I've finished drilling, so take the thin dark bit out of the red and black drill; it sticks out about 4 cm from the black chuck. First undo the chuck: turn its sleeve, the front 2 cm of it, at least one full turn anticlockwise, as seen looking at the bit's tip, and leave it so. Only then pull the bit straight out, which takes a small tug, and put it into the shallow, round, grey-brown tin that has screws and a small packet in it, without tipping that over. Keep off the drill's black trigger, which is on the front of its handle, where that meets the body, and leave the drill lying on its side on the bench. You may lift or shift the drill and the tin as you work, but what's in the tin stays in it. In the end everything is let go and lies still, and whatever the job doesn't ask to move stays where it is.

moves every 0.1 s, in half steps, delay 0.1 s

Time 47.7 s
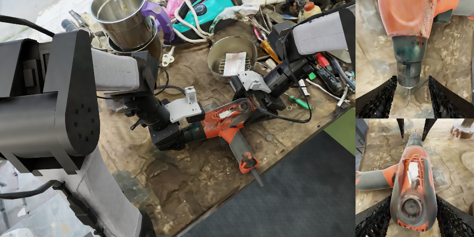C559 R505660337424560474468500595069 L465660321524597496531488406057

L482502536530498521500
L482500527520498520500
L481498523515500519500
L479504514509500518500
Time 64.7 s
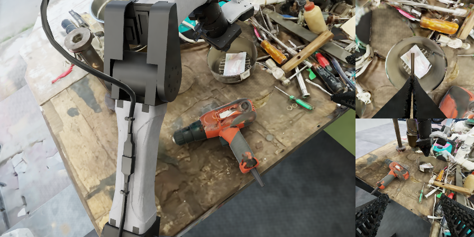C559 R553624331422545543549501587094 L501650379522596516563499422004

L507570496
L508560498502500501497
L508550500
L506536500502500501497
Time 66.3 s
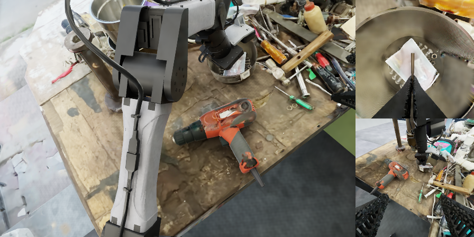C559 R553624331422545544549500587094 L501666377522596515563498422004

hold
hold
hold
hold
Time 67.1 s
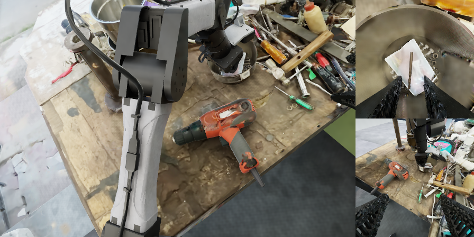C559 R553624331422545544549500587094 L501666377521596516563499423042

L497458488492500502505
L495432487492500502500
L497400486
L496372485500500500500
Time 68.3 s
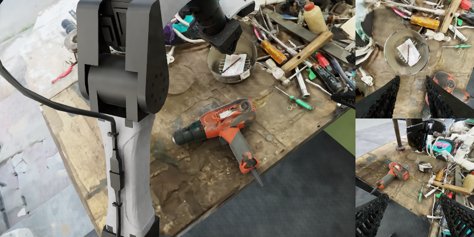C559 R553624331422545544549500587094 L500637369521596516564499423048

L496466478
L495464481
L496464483
L496462485
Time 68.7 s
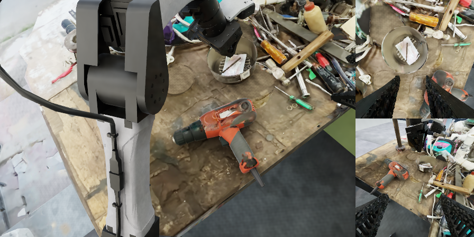C559 R553624331422545544549500587094 L499637368521597515564498423048

L497466486
L498476490
L499494494
L499506496
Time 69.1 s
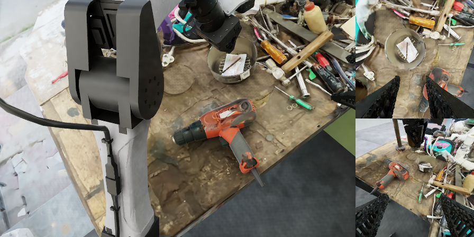C559 R553624331422545544549500587094 L499631366521596516564499423048

L500510498
L500508500
L500508502
L502508501
L500508502
L500508502
L500508502
L500506502
L499506504504494499516
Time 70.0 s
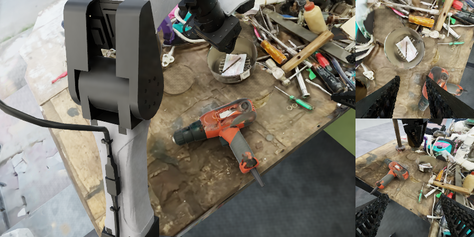C559 R553624331422545544549500587094 L499631365521596516564499423048

L497506505506488500516
L495502512515470502509
L495484528529456501500
L494466541542444502500
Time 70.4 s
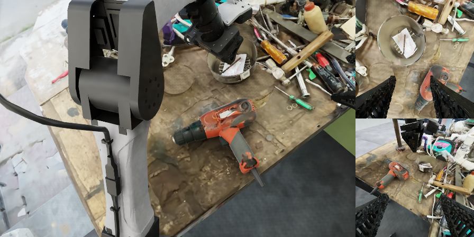C559 R553624331422545544549500587094 L497637362517598513569498428062

L493448553551436499500
L492442564558432500500
L490446565558428500500
L485450564556426500500
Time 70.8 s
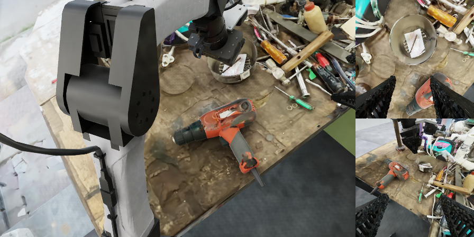C559 R553624331422545544549500587094 L497637362508596527584509446062

L483450562556426500500
L481446561558424500500
L478444557558424500500
L477444554558424500500
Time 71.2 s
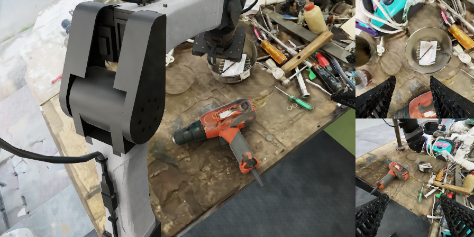C559 R553624331422545544549500587094 L495637367489588545596522482062

L476452550556424500500
L473458548554424503500
L475466548552424503500
L475472546550422504500
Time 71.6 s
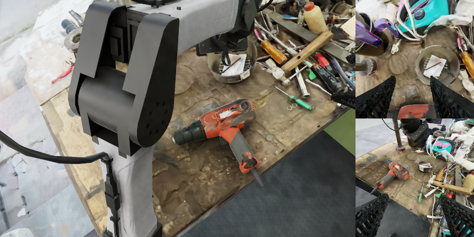C559 R553624331422545544549500587094 L493633372470577556595524519062

L470476535547422506500
L466476527544422509500
L462478520540424510500
L460480512538426513500
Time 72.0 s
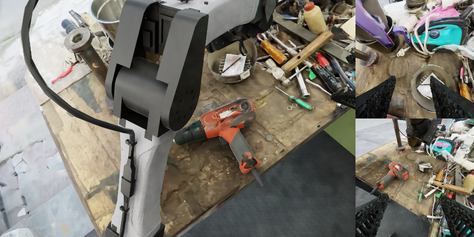C559 R553624331422545544549500587094 L492631379450566556582515555062

L455482503536428513500
L457484494529436517500
L458484488523444517500
L460486481515458519500
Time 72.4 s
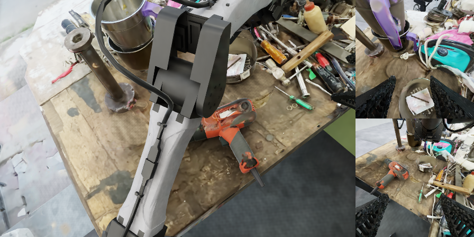C559 R553624331422545544549500587094 L491630384433557547558502581062

L463486476507470519500
L464486474499482521500
L470486479495490520500
L473488482493494520500
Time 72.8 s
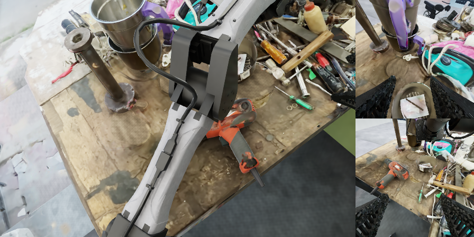C559 R553624331422545544549500587094 L489630384426554541546495589062

L476490486492496518500
L479490489492498518500
L480494487490498517500
L481496484487498516500
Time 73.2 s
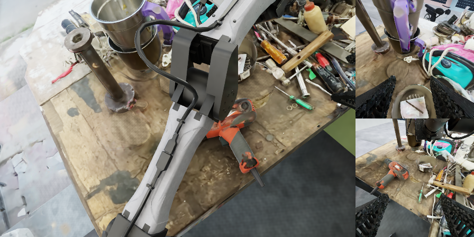C559 R553624331422545544549500587094 L488629384424551541544493589062

L483496482485498514500
L485496481485498512500
L485496481484498510500
L487496481484498510500
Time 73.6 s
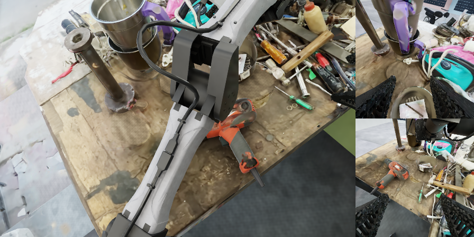C559 R553624331422545544549500587094 L487628385423549542545493589062

L486498479484498508500
L486498479484498508500
L488498478482498509500
L488498478484498508500
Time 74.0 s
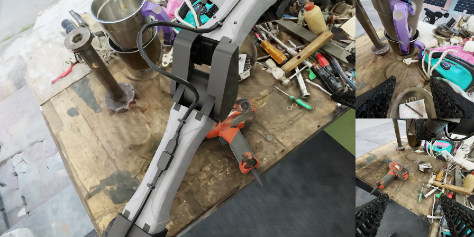C559 R553624331422545544549500587094 L487628385423549542545493589062

L488498478484498508500
L488498478484498510500
L488498478484498510500
L488498478482498511500
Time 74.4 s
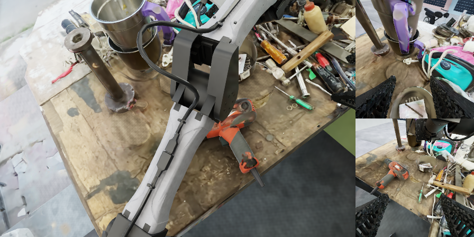C559 R553624331422545544549500587094 L487628385423549542545493589062

L486498479482498511500
L486498479484498510500
L486498479484498510500
L488498478484498510500
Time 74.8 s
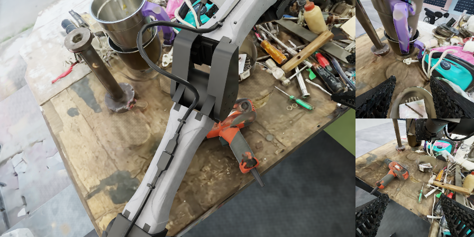C559 R553624331422545544549500587094 L487628385423549542545493589062

L486498479484498510500
done
